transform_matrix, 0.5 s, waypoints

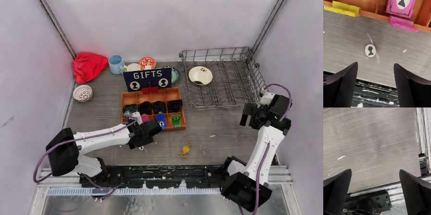R 191 -402 197, 55 -15 -82, -25 -97 1, 80. L 152 112 80, 41 12 -90, 33 -94 3, 58. Camera -167 -5 978, 50 1 -87, -1 -100 -2
right matrix: 0.797 -0.252 0.549 0.191 -0.204 -0.968 -0.148 -0.402 0.569 0.006 -0.822 0.197; gripper: 0.080
left matrix: 0.850 0.327 0.413 0.152 0.306 -0.945 0.118 0.112 0.429 0.026 -0.903 0.080; gripper: 0.058

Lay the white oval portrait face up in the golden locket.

right matrix: 0.794 -0.251 0.553 0.191 -0.204 -0.968 -0.147 -0.402 0.572 0.004 -0.820 0.197; gripper: 0.079
left matrix: 0.849 0.361 0.385 0.148 0.329 -0.933 0.149 0.122 0.413 0.000 -0.911 0.064
